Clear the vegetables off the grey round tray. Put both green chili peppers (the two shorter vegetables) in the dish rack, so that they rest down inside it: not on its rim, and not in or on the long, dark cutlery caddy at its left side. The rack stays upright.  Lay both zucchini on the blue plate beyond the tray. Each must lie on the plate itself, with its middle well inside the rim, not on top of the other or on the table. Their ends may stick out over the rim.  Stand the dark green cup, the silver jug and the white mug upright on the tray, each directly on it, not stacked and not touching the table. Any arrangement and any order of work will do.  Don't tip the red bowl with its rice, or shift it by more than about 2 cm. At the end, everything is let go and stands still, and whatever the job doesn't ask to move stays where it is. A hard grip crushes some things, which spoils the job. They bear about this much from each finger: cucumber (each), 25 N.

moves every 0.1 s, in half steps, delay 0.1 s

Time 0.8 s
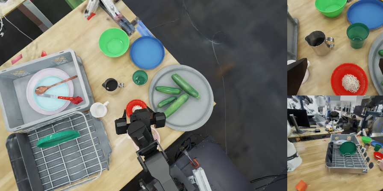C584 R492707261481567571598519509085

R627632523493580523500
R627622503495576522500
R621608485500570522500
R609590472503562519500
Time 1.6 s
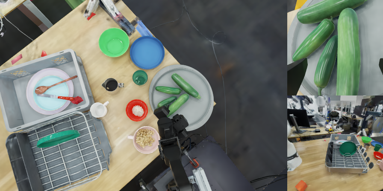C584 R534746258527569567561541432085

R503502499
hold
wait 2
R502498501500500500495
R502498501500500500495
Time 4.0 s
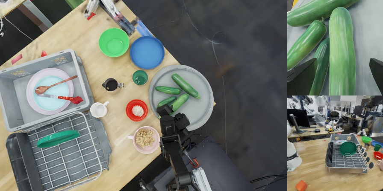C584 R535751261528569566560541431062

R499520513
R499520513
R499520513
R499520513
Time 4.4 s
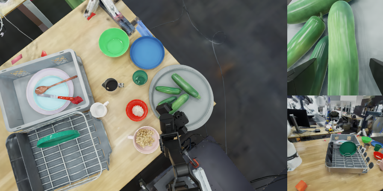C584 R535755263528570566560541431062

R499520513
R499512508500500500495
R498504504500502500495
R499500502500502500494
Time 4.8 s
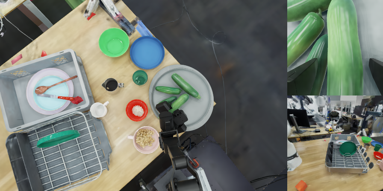C584 R535758265528570566560541431053

R500500500500500500494
R500500500500500500494
R501502498500500500494
R500500500500500500495
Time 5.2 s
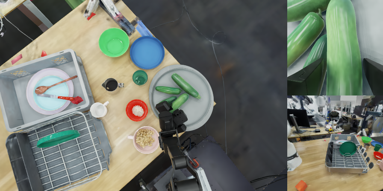C584 R535758265528570566560541431046

R500500500500500500494
R500500500500500500494
R500500500500500500495
R500500500500500500494
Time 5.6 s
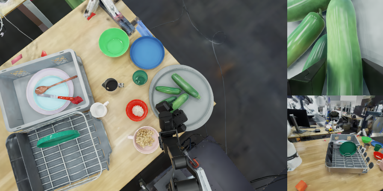C584 R535758265528569566560542431039

R501500498500500500507
hold
R501490498
R500478500
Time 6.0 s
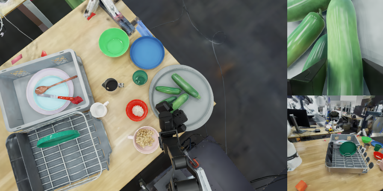C584 R535758265528570566560541431039

R499456502
R499440502
R499424502
R500418500
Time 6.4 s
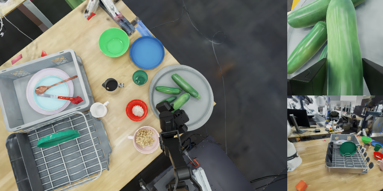C584 R535748264528570566560541431039

R499446502
R499480502
hold
hold
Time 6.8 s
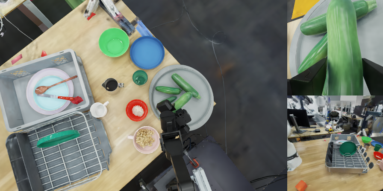C584 R535741265528570566560541431039

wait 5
R498500504
R496496516499496497500
R490492530498492495500
R482486542496488494500
R476482557496486494500
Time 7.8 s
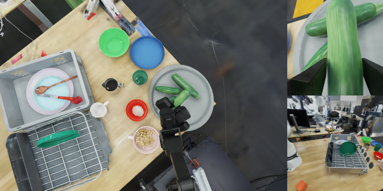C584 R533740270527570566564539433039

R472482568497484492500
R466480577496482490500
R461482583494478489500
R457482588495476487500
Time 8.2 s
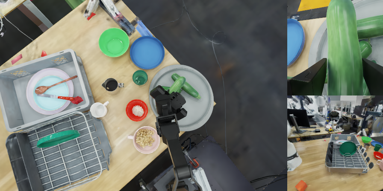C584 R527736285523570567574532441039

R453482591496474488500
R453484593495474485500
R449486591495472485500
R448490589495472485500
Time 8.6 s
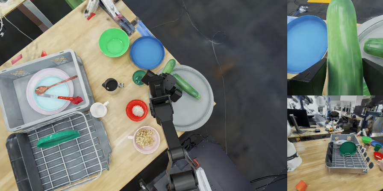C584 R519734301518571568585524453039

R446496584497472486500
R448498578497474486500
R448500572497474486500
R450500564497474486500
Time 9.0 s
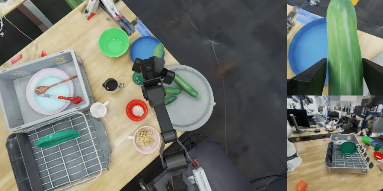C584 R508734318512571569594514470039

R453504556499474487500
R457506547498476488500
R462506540498480488500
R466506534500482489500
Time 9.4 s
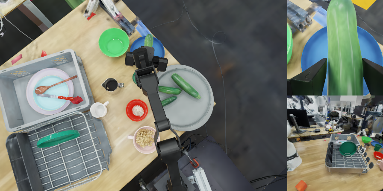C584 R498736329505572569599505488039

R470506526501484492500
R477508519500486494500
R484504513500490496500
R489502506499494497500
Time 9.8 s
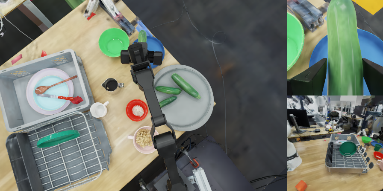C584 R494737333502571570600500498039

R495502502
hold
hold
hold
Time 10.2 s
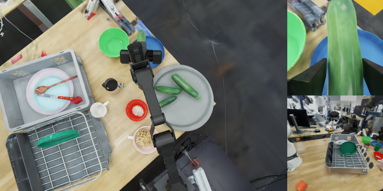C584 R493738334501572570600499499039

hold
R499510502
R500520504
R500526506503500499500
R501528507
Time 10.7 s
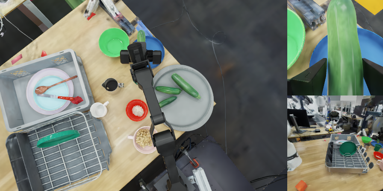C584 R493741334501572570600499499039

R500528504
R500524504
R498526504
R500526504
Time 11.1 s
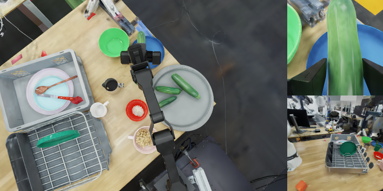C584 R493746335502571570600499499039

R498526504
R498524504
R499526502
R499526502
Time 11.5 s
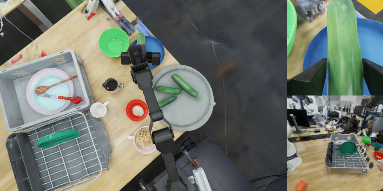C584 R493750336502571570600499499039

R498526504
R498526504
R498516504502502501514
R499506502502502501513
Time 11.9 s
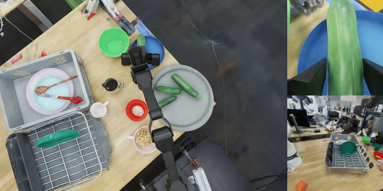C584 R493755336502571571600499498043

R503504499500500500509
R501504498
hold
hold
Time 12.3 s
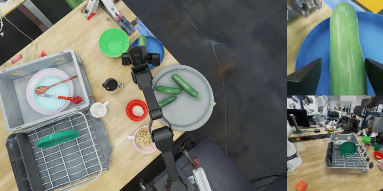C584 R493755337502570571600499498051

R501504498
R499492497
R501480498
R502452501504500500500
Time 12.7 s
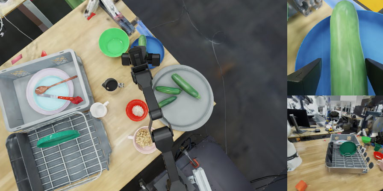C584 R493755336502571571600499498051

R501436498506500500500
R501424498509500499500
R503420499509500499500
R503416497511500500500
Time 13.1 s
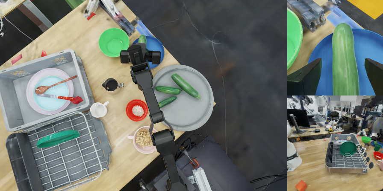C584 R493742336502567574600499498051

R502416496511500500500
R501448498507500499500
R500482500
hold
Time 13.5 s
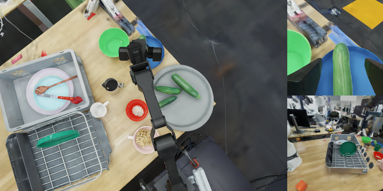C584 R493729336502563578600499498051

hold
hold
hold
R504502495499504502500
R512512486493508506500
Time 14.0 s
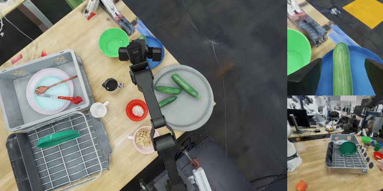C584 R493729336502563578600499498051

R524522469486516514500
R533530451479524519500
R543536433474532522500
R550542417468540524500
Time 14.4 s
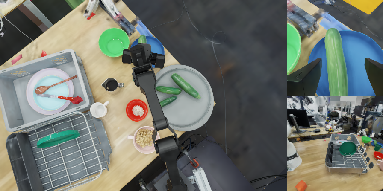C584 R498734329506571570599507485051

R554546401466546525500
R559542390467552523500
R561540380466554520500
R559536375466556518500
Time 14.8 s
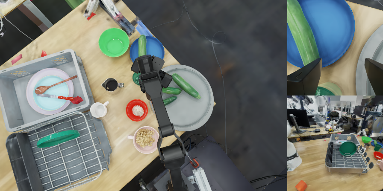C584 R510742306514588545584514447051

R553530373470556516500
R548524379474554511500
R542518390476548505500
R533512405479540504500
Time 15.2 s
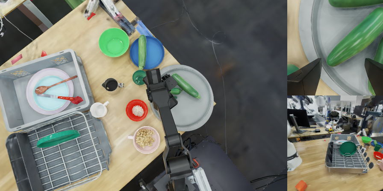C584 R520746284519595524560508421051

R526508428486530503500
R515504459493518501500
R505502483497506501500
hold
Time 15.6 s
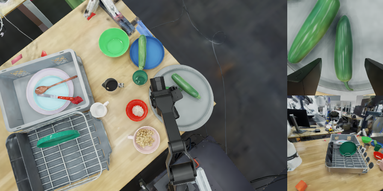C584 R524748272522597512545501411051

hold
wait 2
R504510502
R506522500
R506528502
